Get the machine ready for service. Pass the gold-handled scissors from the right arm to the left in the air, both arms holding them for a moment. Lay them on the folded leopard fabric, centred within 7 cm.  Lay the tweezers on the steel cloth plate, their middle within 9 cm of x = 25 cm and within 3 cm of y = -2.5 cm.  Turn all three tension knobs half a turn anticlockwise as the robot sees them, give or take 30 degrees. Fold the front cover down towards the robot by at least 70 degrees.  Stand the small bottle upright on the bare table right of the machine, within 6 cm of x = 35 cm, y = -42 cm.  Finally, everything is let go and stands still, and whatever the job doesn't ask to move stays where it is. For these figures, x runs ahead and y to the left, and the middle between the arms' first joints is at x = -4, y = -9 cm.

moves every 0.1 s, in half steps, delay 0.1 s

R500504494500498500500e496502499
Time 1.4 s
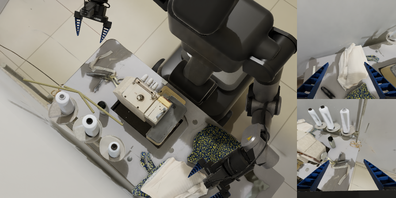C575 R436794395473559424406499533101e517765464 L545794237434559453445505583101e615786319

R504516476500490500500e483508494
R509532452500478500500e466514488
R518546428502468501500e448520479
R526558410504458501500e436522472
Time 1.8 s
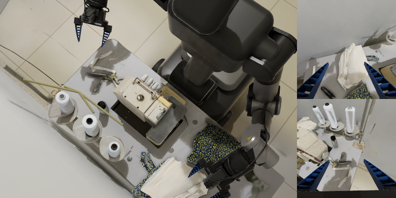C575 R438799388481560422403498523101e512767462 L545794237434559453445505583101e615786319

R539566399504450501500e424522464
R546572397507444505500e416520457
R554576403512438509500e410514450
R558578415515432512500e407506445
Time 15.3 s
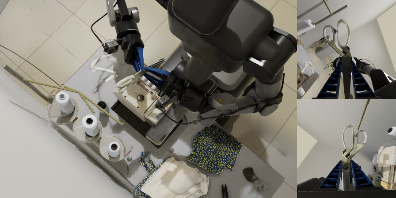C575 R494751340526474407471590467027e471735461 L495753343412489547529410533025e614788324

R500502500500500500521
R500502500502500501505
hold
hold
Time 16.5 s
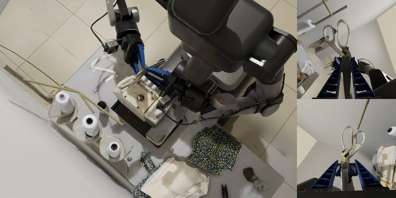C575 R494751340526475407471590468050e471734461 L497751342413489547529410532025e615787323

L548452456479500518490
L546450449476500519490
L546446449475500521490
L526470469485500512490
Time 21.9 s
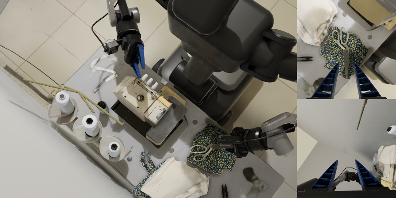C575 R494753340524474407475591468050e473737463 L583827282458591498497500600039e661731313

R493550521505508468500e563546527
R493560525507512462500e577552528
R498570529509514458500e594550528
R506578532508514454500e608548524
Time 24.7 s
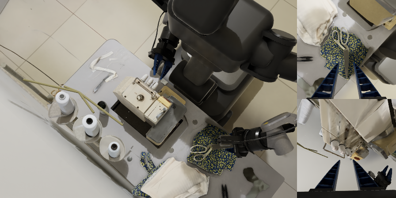C575 R510806354468499405571566476037e548756460 L583827282458591498497500600039e661731313

R500508487
R500508487e484512503
R500508489e482510504
R502506490
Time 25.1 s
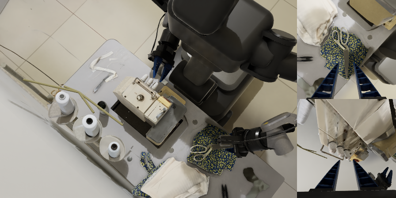C575 R510807352468499405571566476037e547759460 L583827282458591498497500600039e661731313

R500504494
R498502493502500501492
R497502490502500501492
R497498490
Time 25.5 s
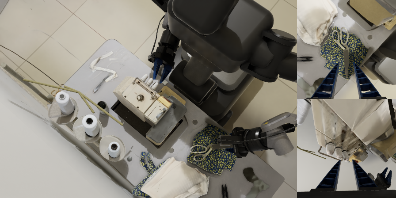C575 R510808350469500405571566476032e546760459 L583827282458591498497500600039e661731313

R497498490e486508503
R497498490e484508503
R499498491
R499498491
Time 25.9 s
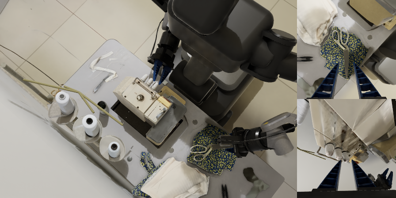C575 R509808349469500405571566476030e544761460 L583827282458591498497500600039e661731313

R497498490
R497498490
R497498490
R496498492
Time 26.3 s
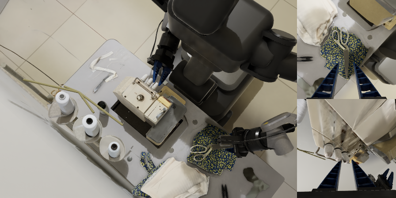C575 R509808347469500405571566476030e544762459 L583827282458591498497500600039e661731313

R498498495500500500483e489506502
R499498497500500500483e489504502
R501500498500498500490
R501500498499500502492
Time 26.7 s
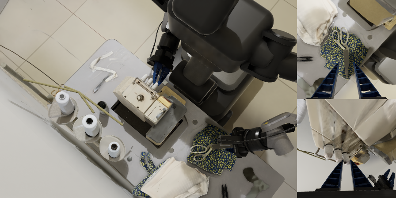C575 R508808347468500405571566476021e543762459 L583827282458591498497500600039e661731313

R501498498499500502492
R501500498500500500492
R501500498516498544490
R501500498529498589490
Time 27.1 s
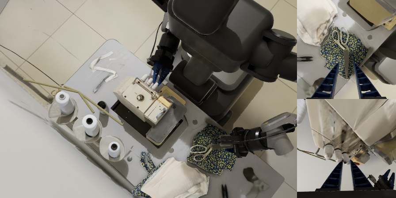C575 R508808347468500405566571478020e544762459 L583827282458591498497500600039e661731313

R501500498533500601490
R501500498535502602490
R498500499535502602504
R498500499533500601500e523494485
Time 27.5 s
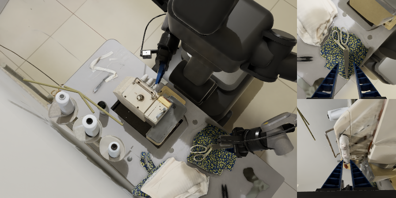C575 R509808346469500405498600501019e551760455 L583827282458591498497500600039e661731313

R496498501519500558500e497500503 Le500500500
R496496501504502512500e485502512 Le500500500
R497496501513500545500
R498496499513500545500e503500499 Le500500500
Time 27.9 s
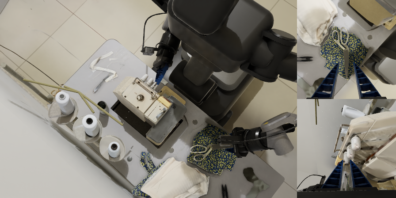C575 R510808346469501405458589515019e553760454 L583827282458591498497500600039e661731313

R496496501502502513500e492502505 Le500500500
R496494499513500545500
R496494499515500548514
R496494501504502518511
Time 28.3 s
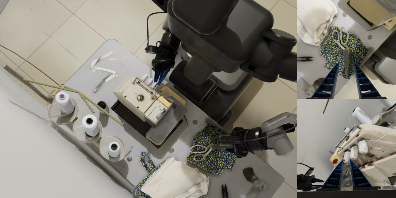C575 R510809346469501405434571523020e553760454 L583827282458591498497500600039e661731313

R496496501486500463506e460506528
R497500501472500413500e436510543
R507500498465496398500
R505498498464498400500
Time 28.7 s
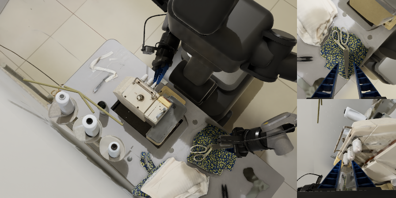C575 R509808347468501405466593512029e548760457 L583827282458591498497500600039e661731313

R503502497466498400500
R503502497466498400500
R503500497466498400500
R504500499465498398500
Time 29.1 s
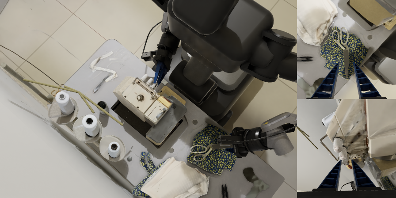C575 R508808347467500405542590486029e538763461 L583827282458591498497500600039e661731313

R504500499479498441483
R503502497493496483483
R501502498513498541490
R503504497532498588493
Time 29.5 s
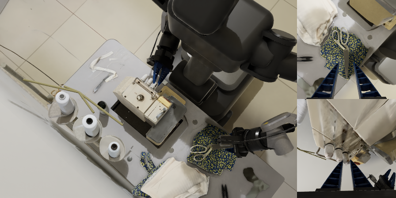C575 R508807347468499405566571477020e533764462 L583827282458591498497500600039e661731313

R503504499536500600493
R500504500535502602493
R499504502537502603490
R497504501535502602504
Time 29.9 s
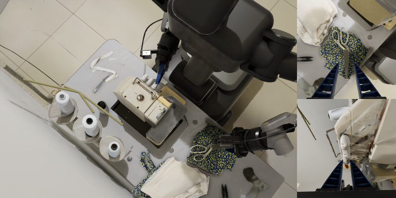C575 R509807346469499405498600500019e542762460 L583827282458591498497500600039e661731313

R495502502535502602500
R495500502535502602500
R495498502521502561514e513496494
R493496502504502518511e489502507
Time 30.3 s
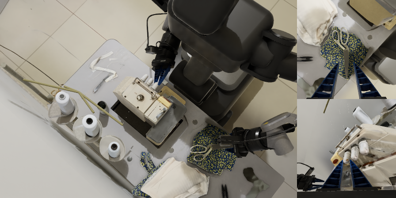C575 R510808346469501405433571523021e551760456 L583827282458591498497500600039e661731313

R498498499501500504506
hold
hold
hold
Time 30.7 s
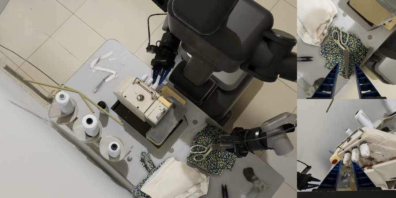C575 R509808346468501405430567524029e549760457 L583827282458591498497500600039e661731313

R500500500485500454500
R500500500469500408500
R503500499464498400500
R503500497464498400500
R499500502482498444500
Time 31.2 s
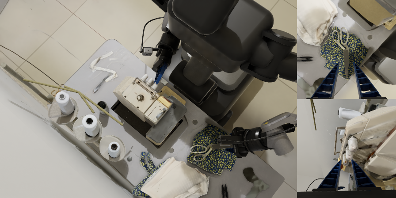C575 R508808347467500405485599505029e543761460 L583827282458591498497500600039e661731313

R496500505497500490500
R491498507
R488500509500504500500
R488502510
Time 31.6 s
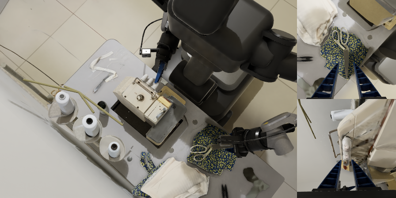C575 R508808347467500405500600500029e540762461 L583827282458591498497500600039e661731313

R488500509500504500500
R491502507
R491500507
R491500507501504503500
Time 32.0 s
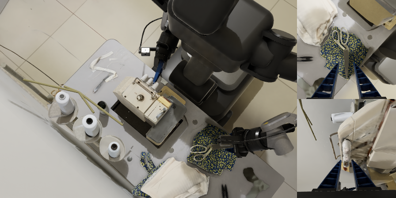C575 R506808349466500406500600500029e540761461 L583827282458591498497500600039e661731313

R491500507
R492500505
R491500507
R491500507500502500500
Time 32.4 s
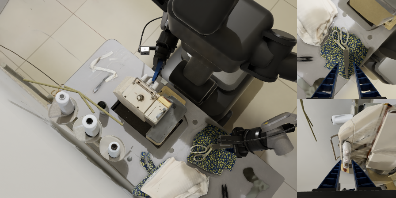C575 R505808350464500407499600501029e541761461 L583827282458591498497500600039e661731313

R491500507
R491500507500504500500
R489500507
R492500505
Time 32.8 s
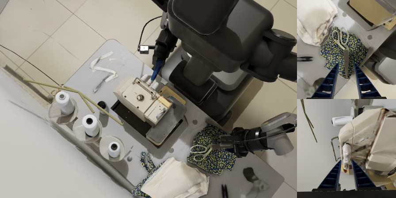C575 R504808351463500407500600500029e540760462 L583827282458591498497500600039e661731313

R495500502481502457500
R497500501464502412500
R503500499459498402500
R503500499457498401500
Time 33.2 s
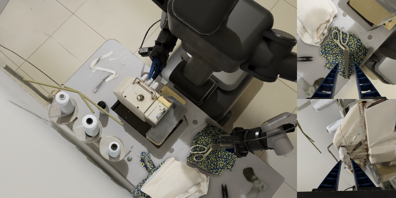C575 R502808352461500408541590483029e536761463 L583827282458591498497500600039e661731313

R503500497474498444483
R505500498493498485483
R500500500517500540490
R500500500535500585493
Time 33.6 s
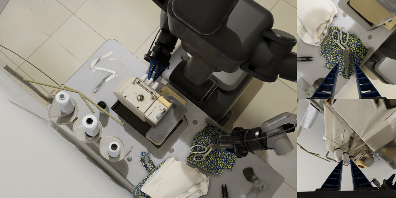C575 R503808352462499408564572473020e531762464 L583827282458591498497500600039e661731313

R500500500541500598493
R497500501543500599493
R497500501542502600490
R496500501540502600490
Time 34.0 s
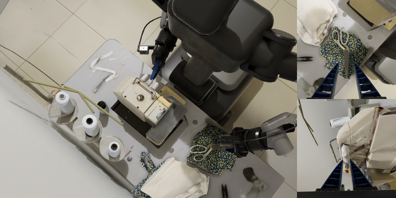C575 R504808351463500407498600501019e540760462 L583827282458591498497500600039e661731313

R496498501540502600504
R496496501540502600500
R496494501523502559514
R496494501506500519511
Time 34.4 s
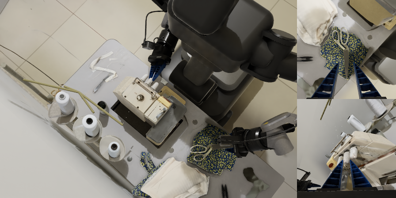C575 R504809351462501407436571528020e549759458 L583827282458591498497500600039e661731313

R496496501482500462507e468504518
R497500501465500415500e447508530
R505502498459498402500
R503500497459498402500
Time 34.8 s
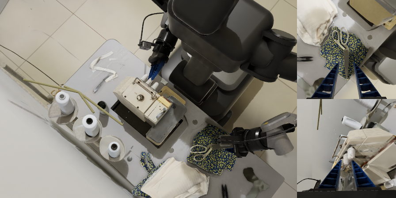C575 R503808352461500408467593514029e544759460 L583827282458591498497500600039e661731313

R503500497459498402500
R505500498459498402500
R505500498457498401500
R503500497457498401500
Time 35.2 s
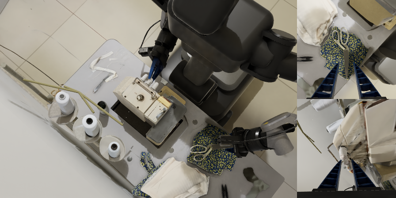C575 R502808352461500408541590483029e535761464 L583827282458591498497500600039e661731313

R503500497475498444483
R503500497493498485483
R500500500515500540490
R500502500535498585493
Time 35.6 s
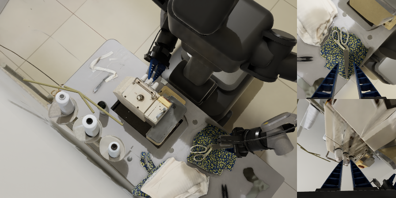C575 R503808352462499408564571473020e530762464 L583827282458591498497500600039e661731313

R500502500543500599493
R497502501543502599493e565486485
R497502501543502599490e564488481
R497500501542502600504
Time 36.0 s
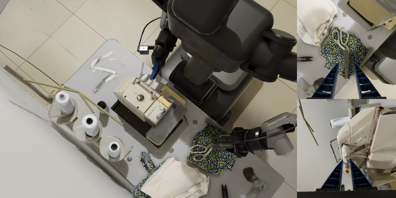C575 R503808351463500407498600501019e540760462 L583827282458591498497500600039e661731313

R496500501540502600500
R496498501540502600500
R496496501523502559514
R496496501506500519510
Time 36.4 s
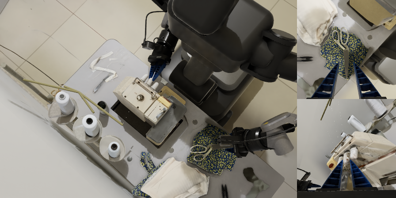C575 R504808351462501408435571527021e549759458 L583827282458591498497500600039e661731313

R497498501502500505506
hold
Re491500507
Re489502507
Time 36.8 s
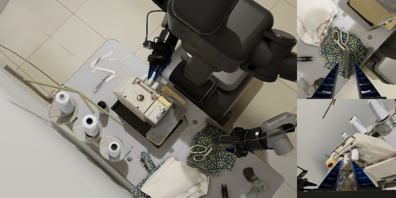C575 R503808351462501408432567529029e551759457 L583827282458591498497500600039e661731313

hold
hold
hold
R497500501481500457500
R498500499464500412500
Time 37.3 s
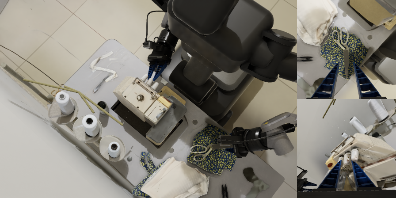C575 R503808351461501408437573527029e548759458 L583827282458591498497500600039e661731313

R504502499459498402500
R505500498457498401500
R501502503477498445500
R496502505495500490500
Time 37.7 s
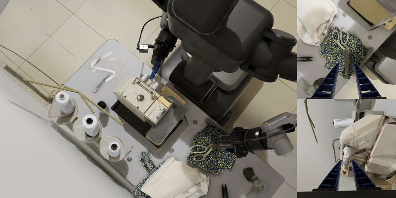C575 R503808352462500408497600501029e540760462 L583827282458591498497500600039e661731313

R491500507
R490502509
R490502509
R490502509
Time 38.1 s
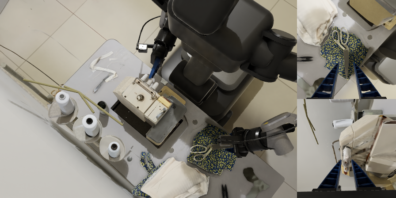C575 R501807353461499408500600500029e538760463 L583827282458591498497500600039e661731313

R492502510
R493502508502502501500
R491502507
R491500507
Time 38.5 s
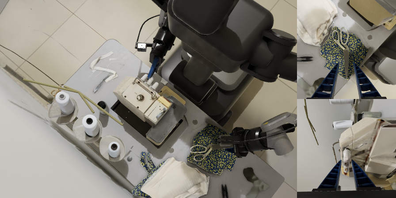C575 R500807354461500408500600500029e538760463 L583827282458591498497500600039e661731313

R491502507
R493502508500502500500
R493502508
R493502508
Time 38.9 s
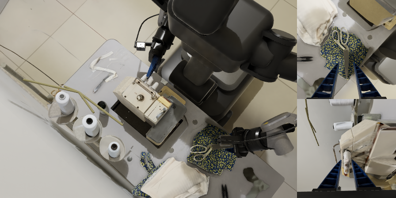C575 R499807355460500408499600500029e538759464 L583827282458591498497500600039e661731313

R491502507502502501500
R493502508
R494502504481502457500
R497502503461502414500
